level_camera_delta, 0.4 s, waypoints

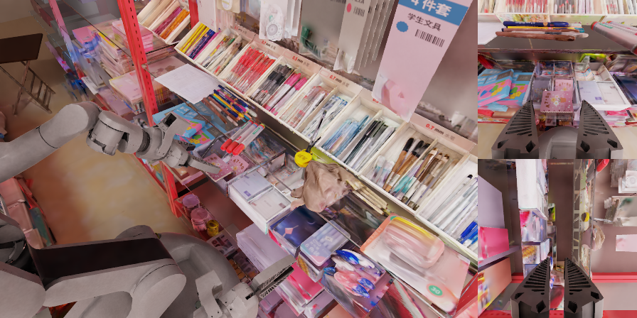R 109 716 368, 80 0 60, 0 -100 0, 36. L -113 706 718, 55 70 45, 64 0 -77, 119. Camera 840, -1 70 71, 100 1 0

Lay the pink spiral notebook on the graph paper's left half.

R500500500500500500501 L533551527492501510500
